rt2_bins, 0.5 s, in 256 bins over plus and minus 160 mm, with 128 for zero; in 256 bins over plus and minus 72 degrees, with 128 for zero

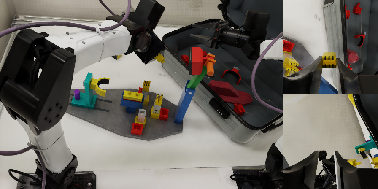R 447 -113 216, 56 81 -20, -41 5 -91, 28. L 341 32 197, 68 -34 -65, 28 -70 66, 22. Camera -252 190 710, 63 -15 -76, -8 -99 13

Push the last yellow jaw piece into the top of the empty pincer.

0 128 129 129 128 128 129 173 57 143 132 181 131 86 255
